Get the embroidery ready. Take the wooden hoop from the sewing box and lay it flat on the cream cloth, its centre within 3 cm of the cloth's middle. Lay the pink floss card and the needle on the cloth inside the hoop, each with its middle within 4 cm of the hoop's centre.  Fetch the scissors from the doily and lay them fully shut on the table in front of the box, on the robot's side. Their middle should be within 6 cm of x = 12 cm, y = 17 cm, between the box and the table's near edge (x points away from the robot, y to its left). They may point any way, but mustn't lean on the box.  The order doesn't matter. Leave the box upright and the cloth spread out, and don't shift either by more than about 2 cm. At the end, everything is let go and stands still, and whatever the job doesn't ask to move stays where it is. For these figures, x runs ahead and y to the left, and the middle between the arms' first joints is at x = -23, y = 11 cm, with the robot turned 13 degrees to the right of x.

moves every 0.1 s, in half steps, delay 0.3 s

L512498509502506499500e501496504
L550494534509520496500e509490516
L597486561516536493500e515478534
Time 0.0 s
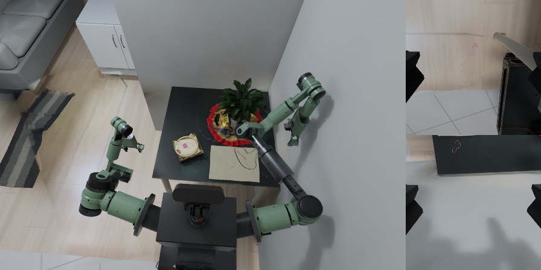C559 R612748392500600499509501600077e562720384 L394821407501600500600499493077e374796365

L638478577519550488500e520466548
L665472577522558487500e524458555
L686470567524564487500e528450558
L694470551524566487500e530446558
L682474532521560488500e529446552
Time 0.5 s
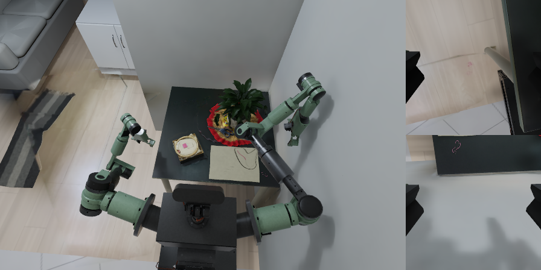C559 R612748392500600499509501600077e562720384 L416817421510599510593495463077e377791373

L660480517517552490500e527448545
L636486505514544491500e524454538
L601492499510532494500e518464529
L559496495505518497500e512478517
L524500495502508499500e505492505
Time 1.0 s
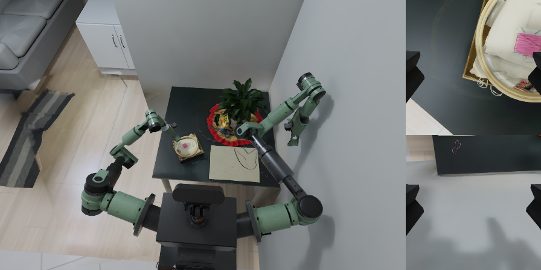C559 R612748392500600499509501600077e562720384 L463810432529594518558498419077e384778386

L507502496
L503502497
L505502495
L505502495
L503502497
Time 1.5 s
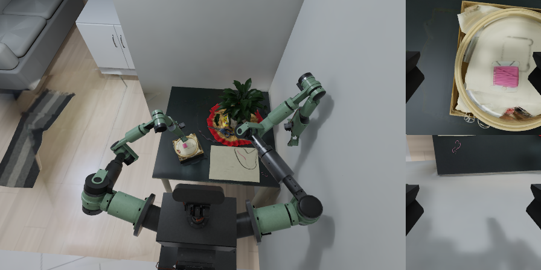C559 R612748392500600499509501600077e562720384 L473809432533593518548500412077e386773390

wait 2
L495510503500500500460
L492522508500500500460
L490526508500500500460
L488526507500498500478
L490524508
L490526510
L490526510
L493518504
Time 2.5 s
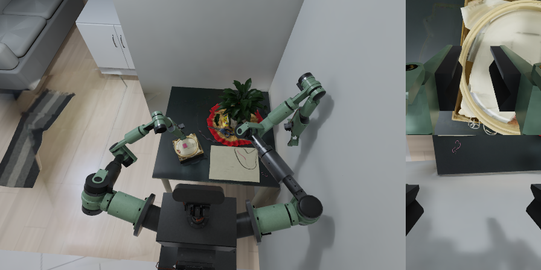C559 R612748392500600499509501600077e562720384 L471814433534592519548500412023e384775388

L495520503
L497526503
L498526501
L498520500
L500510500500500500476
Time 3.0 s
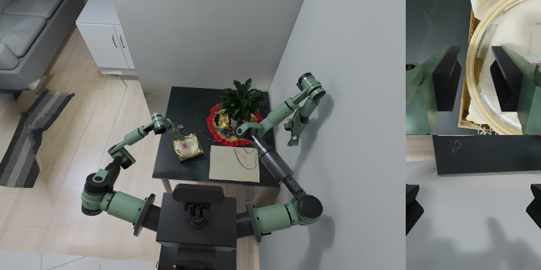C559 R612748392500600499509501600077e562720384 L470820435534592519548500412024e382777386

L500504500500500500476
L500500500500500500486
L500500500500500500494
L500500500500500500494
L500500500500500500494
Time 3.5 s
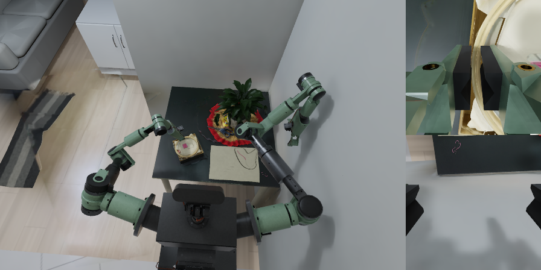C559 R612748392500600499509501600077e562720384 L469824436533592519548500413007e381779385

L500488500
L500476500
L500472500
L500470500
L500472500
L500472502
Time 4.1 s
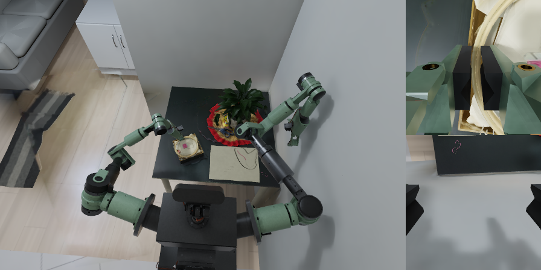C559 R612748392500600499509501600077e562720384 L469823435533593518548500412007e381778385

L501472502
L502476500
L500488500
hold
hold
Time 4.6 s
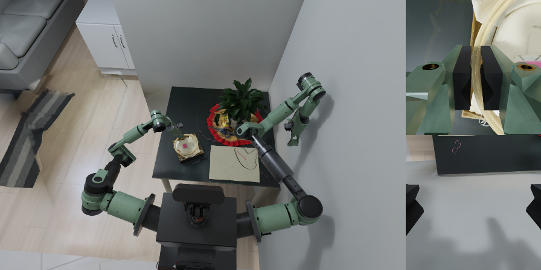C559 R612748392500600499509501600077e562720384 L469814435533593518548500412007e382774388

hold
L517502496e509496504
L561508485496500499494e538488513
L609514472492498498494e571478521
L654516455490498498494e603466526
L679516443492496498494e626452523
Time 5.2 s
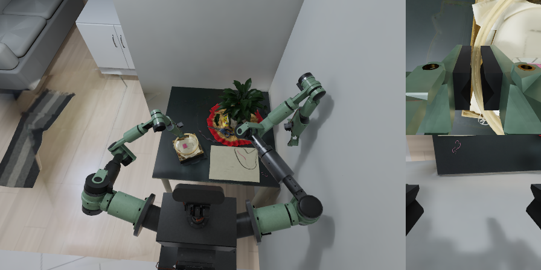C559 R612748392500600499509501600077e562720384 L471814435533593518549500413007e385772389

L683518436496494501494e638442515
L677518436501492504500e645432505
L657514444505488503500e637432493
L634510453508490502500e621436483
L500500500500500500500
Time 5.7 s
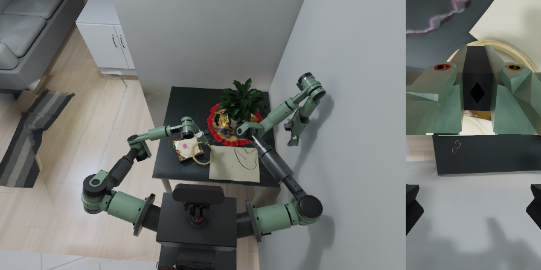C559 R612748392500600499509501600077e562720384 L514819422532594514554493416000e412762394

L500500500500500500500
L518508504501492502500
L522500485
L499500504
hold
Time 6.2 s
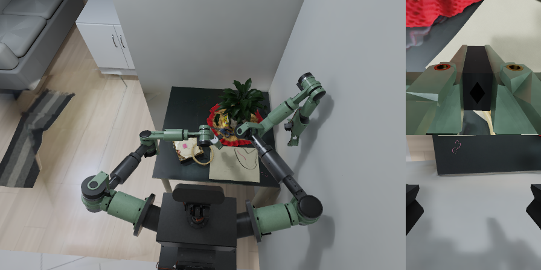C559 R612748392500600499509501600077e562720384 L532822416530594518560496420000e429752394

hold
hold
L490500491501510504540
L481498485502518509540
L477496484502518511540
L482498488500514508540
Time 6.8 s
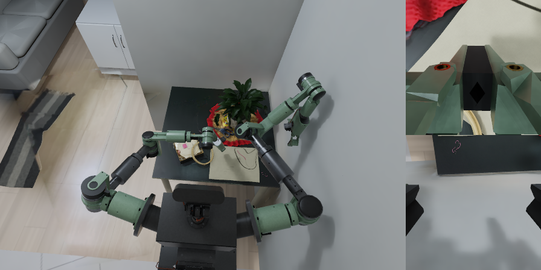C559 R612748392500600499509501600077e562720384 L534822414530594517558497419003e432752393

L482498488501514506526
L479498485502516509515e496476509
L477498484502518511500e500472510
L482496490502514509500
L484496488502514509500
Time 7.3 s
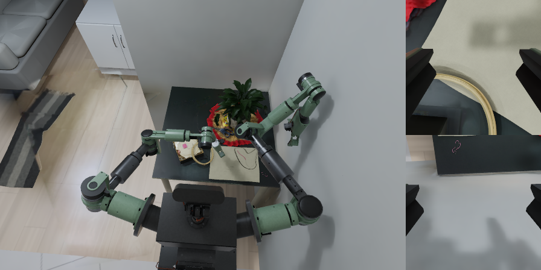C559 R612748392500600499509501600077e562720384 L528821410525596514545502411064e431749394

L479498485502518511500
L477498482502518511500
L484498488501514506500
L484498488501514506500
L478498487502516511500
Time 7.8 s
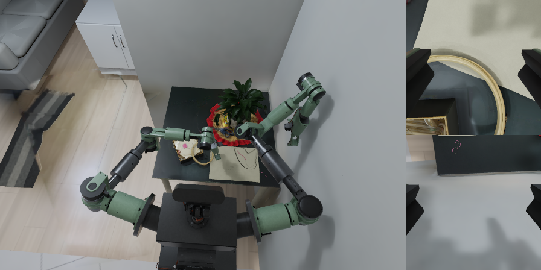C559 R612748392500600499509501600077e562720384 L523820406518598513529507405066e431744396

L479496485502516511500e503478505
L483496486500516508500e501478506
L484498490501514506500
L486498491501512506500
L486498491501512506500
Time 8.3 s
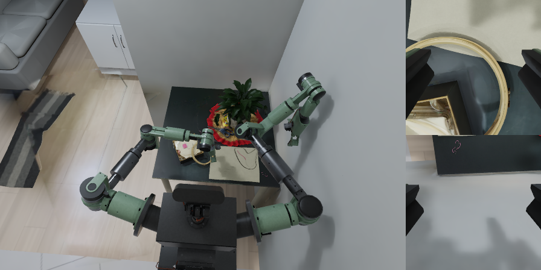C559 R612748392500600499509501600077e562720384 L518820402512599511514510401066e431741397

L488498491501510504500
L490500491501508504500
L492500492501508504500
L493498494501506504500
L493498494501506504500
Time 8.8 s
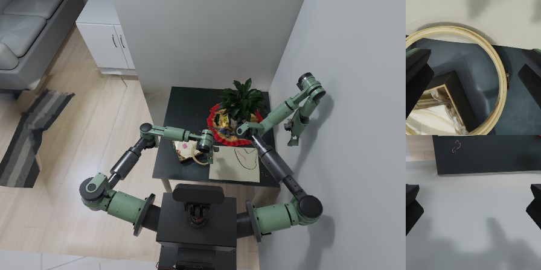C559 R612748392500600499509501600077e562720384 L514819400508599511502511401066e431739397

L493500494501506504500
L493500494500506502500
L493500494500506502500e499484504
L495500497e501482502
L496498499501504502500
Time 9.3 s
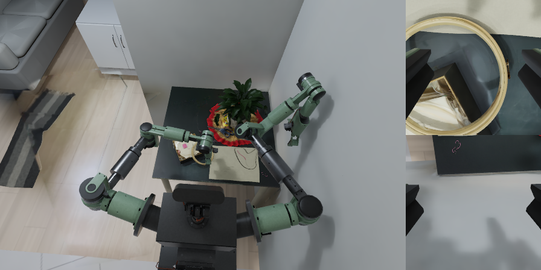C559 R612748392500600499509501600077e562720384 L512819399505599512496512401066e432738397

L495498497
L497498497500504502500
L497500497
L497500497501502502500
L497500497501504502500
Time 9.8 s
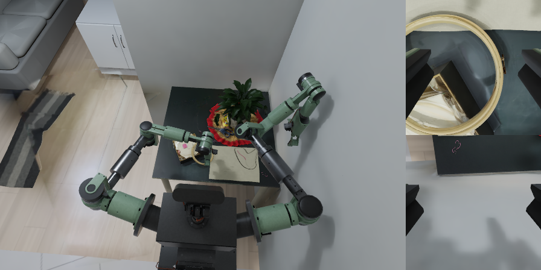C559 R612748392500600499509501600077e562720384 L511819397503599511491512401066e432736398

L497500497
L497500497500502502500
L497500497500504502500
L497500497
L495500497501502502500e502486500
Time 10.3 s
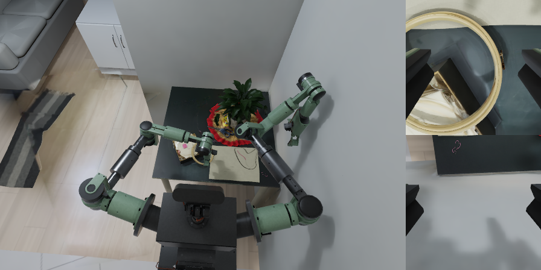C559 R612748392500600499509501600077e562720384 L510819397502599512489512401066e432735398

L497500497501504502500e504484501
hold
hold
hold
hold
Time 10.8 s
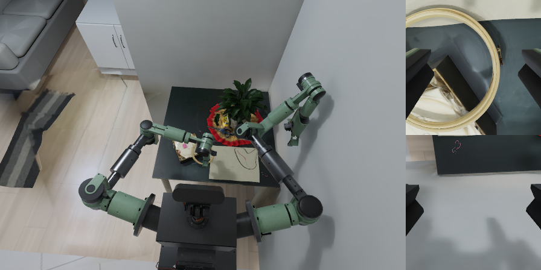C559 R612748392500600499509501600077e562720384 L509819396500599512485512402066e433733398

L491506496498502501462
L481514494495506503462
L479518493495508503472
L479518493498508501492
L487510495498504501507
L487510495498504501500
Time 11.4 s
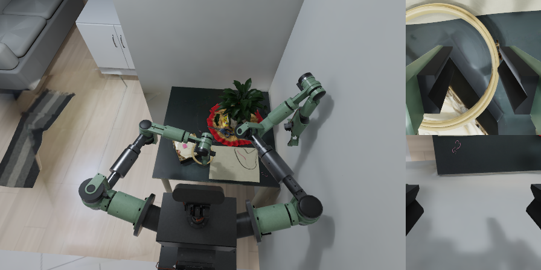C559 R612748392500600499509501600077e562720384 L507820395500599511482511402029e431734398

L481514494498508501500
L477518493495508503500
L479518493495508503500
L487510495
L490514500
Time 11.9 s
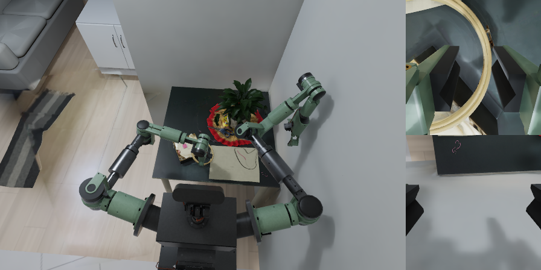C559 R612748392500600499509501600077e562720384 L502823394499600508475508403027e427736399

L489522502
L489526502
L489524502
L494512501500500500474
L498504500500500500474
